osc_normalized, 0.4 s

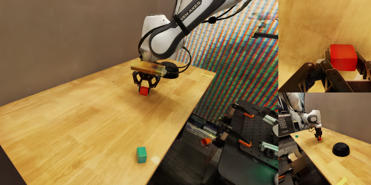R 611 186 19, 0 0 -100, 89 46 0, 40. Camera 262 699 394, 50 -68 -53, -76 -65 11

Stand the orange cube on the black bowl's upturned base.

[0.001, -0.021, 0.374, 0.000, 0.007, -0.043, 0.99]
